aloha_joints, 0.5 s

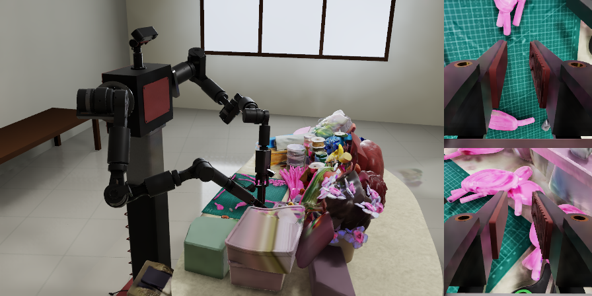R joints -86 72 87 -110 32 53 -5, 575 -144 45, 62 45 -64, 65 -76 10, 22. L joints 12 102 -46 -34 -57 73 -55, 529 -69 45, 6 -30 -95, -8 -95 30, 21. Camera 939 -1677 888, -32 88 -34, 94 34 0
[0.202, 1.788, -0.805, -0.591, -0.988, 1.277, -0.958, 0.24, -1.497, 1.261, 1.520, -1.926, 0.557, 0.925, -0.095, 0.26]

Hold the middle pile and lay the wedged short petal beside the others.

[0.204, 1.782, -0.727, -0.570, -1.060, 1.235, -0.958, 0.26, -1.494, 1.261, 1.510, -1.896, 0.568, 0.889, -0.113, 0.28]
